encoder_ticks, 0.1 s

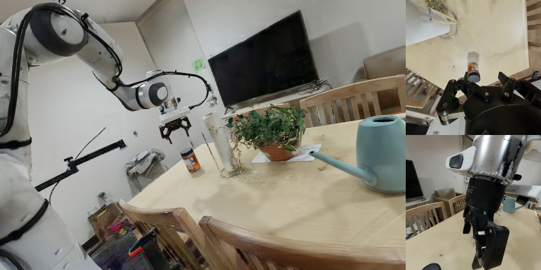R joints 3 27 31 -111 -2 144 -43, 542 386 224, 3 26 -96, -96 29 4, 84. Camera 163 -541 429, 47 85 -22, 76 -52 -39
2087,2352,2402,785,2031,3686,1563,84

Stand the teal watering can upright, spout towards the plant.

2009,2107,2425,582,2164,3687,1582,84
